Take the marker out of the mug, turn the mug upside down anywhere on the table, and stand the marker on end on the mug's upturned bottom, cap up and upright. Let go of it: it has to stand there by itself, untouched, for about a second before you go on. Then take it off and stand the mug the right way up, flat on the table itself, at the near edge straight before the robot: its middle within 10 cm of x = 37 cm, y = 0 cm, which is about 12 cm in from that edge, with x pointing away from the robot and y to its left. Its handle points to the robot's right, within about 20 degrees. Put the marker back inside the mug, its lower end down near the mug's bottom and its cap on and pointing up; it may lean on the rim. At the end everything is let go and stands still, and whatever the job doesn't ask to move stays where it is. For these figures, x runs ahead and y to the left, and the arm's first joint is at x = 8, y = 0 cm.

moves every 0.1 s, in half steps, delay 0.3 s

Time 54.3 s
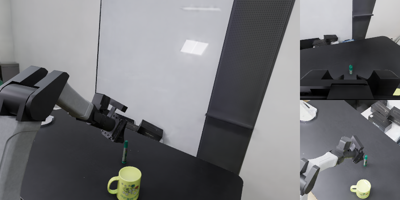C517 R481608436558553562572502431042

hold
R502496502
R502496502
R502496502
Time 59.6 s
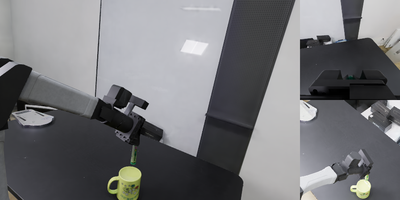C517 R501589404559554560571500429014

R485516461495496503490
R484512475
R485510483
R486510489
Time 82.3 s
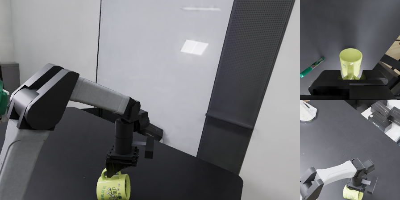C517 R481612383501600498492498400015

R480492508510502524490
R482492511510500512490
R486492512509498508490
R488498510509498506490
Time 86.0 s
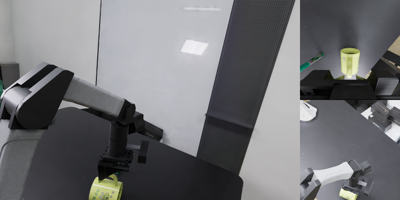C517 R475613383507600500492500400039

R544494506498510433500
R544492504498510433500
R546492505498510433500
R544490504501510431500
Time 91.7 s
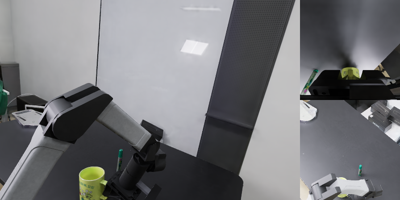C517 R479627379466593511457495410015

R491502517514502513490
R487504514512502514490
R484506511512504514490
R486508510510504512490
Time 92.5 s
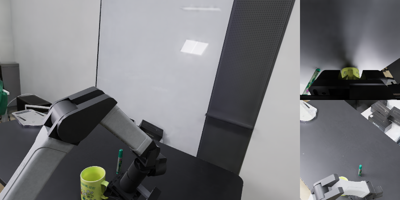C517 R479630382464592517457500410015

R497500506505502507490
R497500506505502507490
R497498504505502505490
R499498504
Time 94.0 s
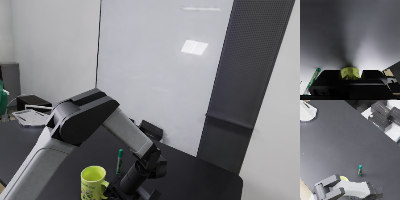C517 R479630383462590520457502410016

R533424486492494486500
R542406496493488474500
R527418507489480461500
R512438512483474452500
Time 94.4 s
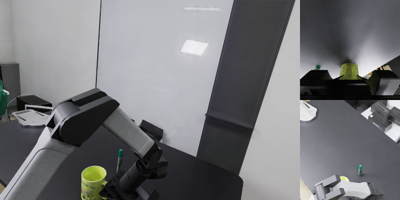C517 R479625383457588522455500411042

R501460518475470447500
R500472522474470444500
R514474525477474439500
R524472525480478435500
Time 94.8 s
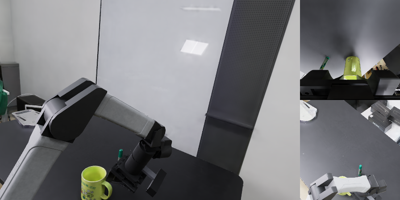C517 R479613387468593517466505406042

R529474528484478432500
R533474533489478431500
R534478535493478429500
R537480540499480429500
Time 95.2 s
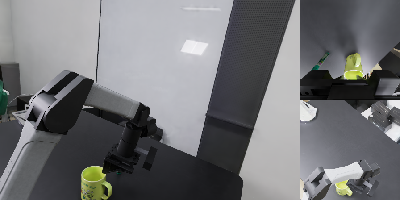C517 R475611392486599505482502402042

R540478546502480427500
R538480546504480427500
R537486544503480429500
R535488543503480429500
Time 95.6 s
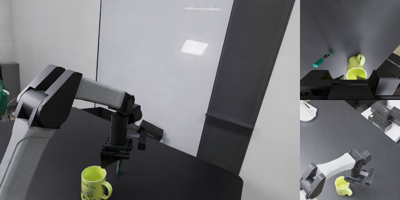C517 R474610397509600502498502400042

R536484545507478430500
R537478550511478429500
R537476554515478430505
R536472558520478428505
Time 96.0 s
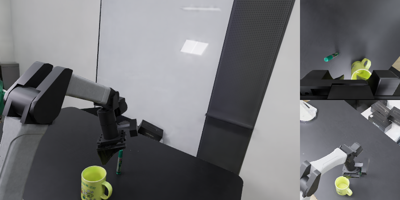C517 R472611403532595505512501401042

R534472557523480433500
R534468555524484437500
R535462551523488443500
R537456544521494455500
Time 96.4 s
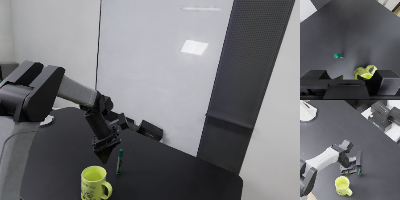C517 R471614408552584515528500404047

R531454538520496459500
R528454534520498461500
R521460530518496461500
R516462532517494463500
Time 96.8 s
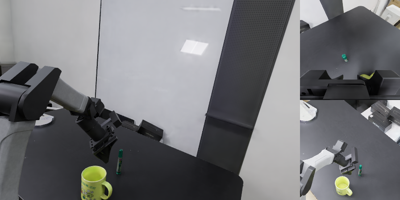C517 R472615413562575524536500407047

R517462530517496465500
R520458524516500470500
R523454519515504474500
R522456514514508478500
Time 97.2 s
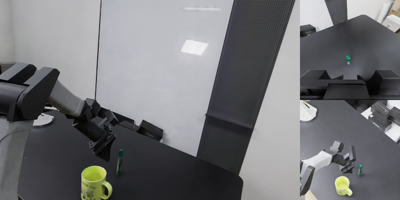C517 R472616416567568531543499410047

R519458508512508482500
R517462505510508481500
R514468503509508485500
R512478500506506489500
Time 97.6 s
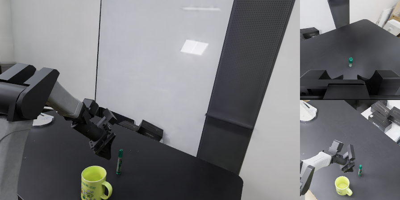C517 R473614418570564534544500410047

R509490496501506492500
R507498495
R503502496
R498504498
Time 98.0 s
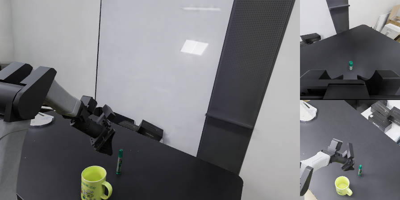C517 R475610419574558535541501409047

R498504500
R498504500
R498504500
R498504500
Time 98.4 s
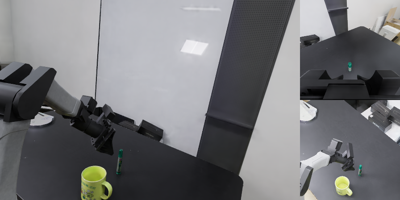C517 R475610418575557534540500409047

R498504500
R498504500
R498504500
R498504500
R498504502
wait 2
R514514511
R529524518
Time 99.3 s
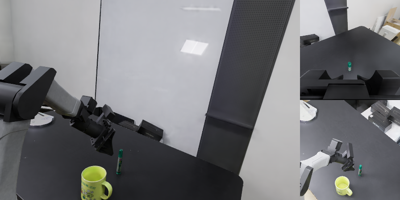C517 R475610418575557533540500409047

R527522519
R536520523
R540510528506498499500
R540508534508498500500
R531502528508498500500
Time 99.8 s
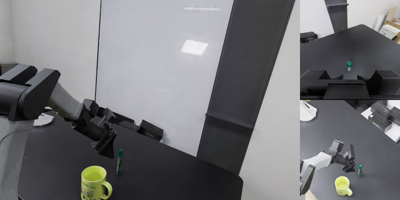C517 R477615418575559531541497409047

R527500528508498500500
R524498525508498500500
R526502525506498499500
R528504524
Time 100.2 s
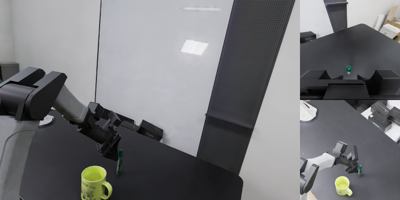C517 R481617420574559532541498409047

R528504522
R527504521506500499500
R525500519507500497500
R521498518507500497500
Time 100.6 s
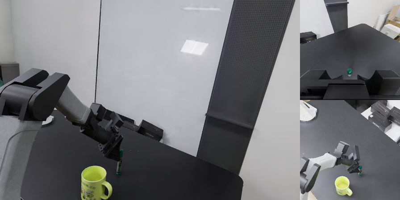C517 R483619421574559532541498409047

R517494517507498497500
R515494515
R514494513
R514496511
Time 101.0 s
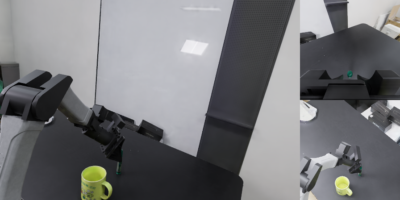C517 R484619422574558533541499409047

R513496508
R507498505
R503498505
R499498504
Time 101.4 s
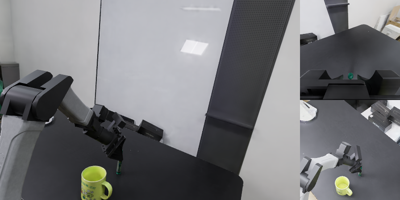C517 R485619423574557534542500409047

hold
hold
hold
hold
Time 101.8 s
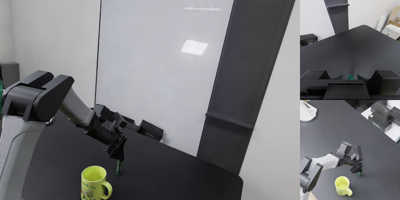C517 R486619424575557535542501409047

R498500500498500502460
R500500500498502502460
R494460489498498502468
R488422475498496502486
R476390455498490500487
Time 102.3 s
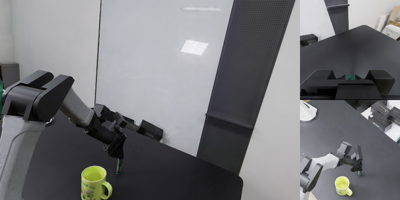C517 R486618425575557535542501409015

R470356445502484498487
R459364427505476497490
R447398404498470500490
R439460391490468500490
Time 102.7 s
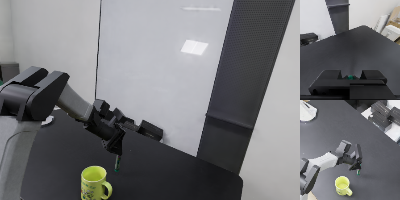C517 R484606421573557537545501411014

R440500395484468501490
R446518408486470501490
R457516437487476502490
R463506450492480500490
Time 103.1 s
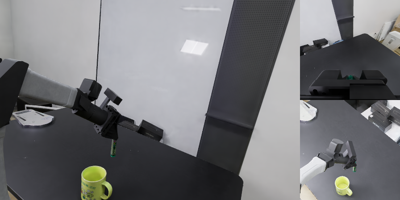C517 R478590408569554549556504417014

R467498459496482501490
R466500455496484501490
R470502456494486501490
R473506460494488501490
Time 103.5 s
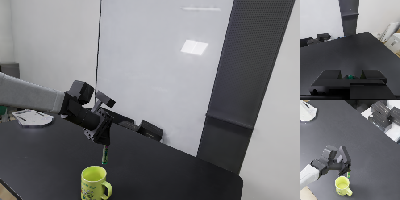C517 R473591400563556554564502423014

R476510465494488501490
R478512465494490501490
R478512467494490501490
R480510468494492501490
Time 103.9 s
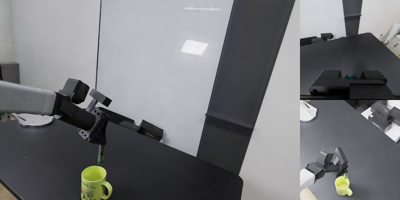C517 R470588396560555557568502426014

R482510468494492501490
R483512472494494501490
R486514477494494501490
R487516481494496501490
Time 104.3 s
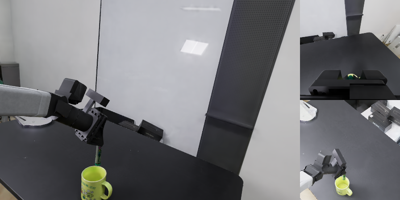C517 R469588394559555559570502429014

R489516482494496501490
R489516482494498501490
R489516482
R492512486
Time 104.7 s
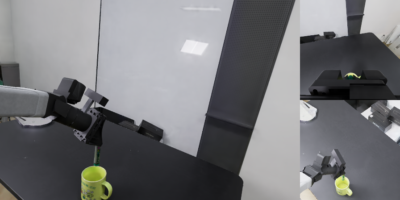C517 R468588393558556560571502429014

R496506491
hold
hold
hold
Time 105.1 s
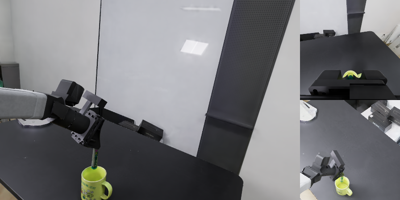C517 R467589391557558559572501430014

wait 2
R502530500
R504560501
R504570503
R506566513
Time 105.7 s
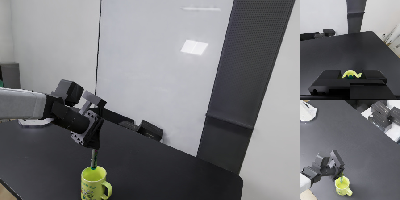C517 R467590391557558559572501430014

R510552524511500496490
R509546528513500496490
R509524526513500496490
R509514528513500496490
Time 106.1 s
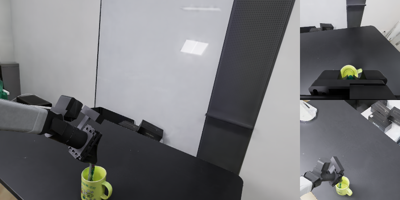C517 R466605388556561556572498430014

R509510528515500497490
R508516524511500496490
R507520518507500497490
R507514518507500497490
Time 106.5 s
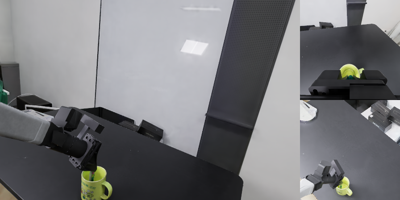C517 R466610389556559558572499431014

R507510518509502498490
R507510516509502498490
R505512515506502499490
R506510513506502499490
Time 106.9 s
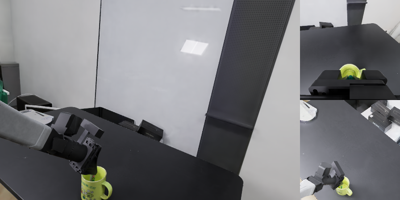C517 R467614389556559558572499431014

R506504513506502499490
R506500513506502499490
R504500511
R504500511
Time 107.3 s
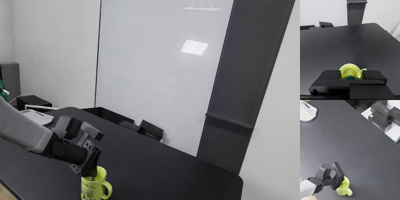C517 R467616390556559558572499431014

R504500509
R504500509
R503500507
R503500505
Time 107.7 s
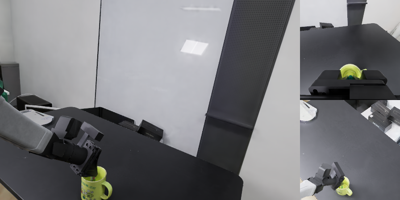C517 R467616390557558559572500431014

hold
hold
hold
hold
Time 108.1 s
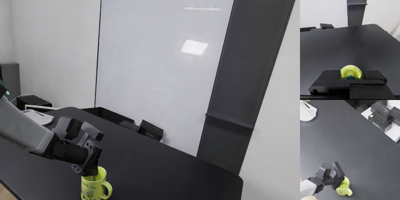C517 R467616391557557559572500431014

R500500498500500500522
R500500500500500500522
R490480488500500500521
R480458478
R470432466500500500507
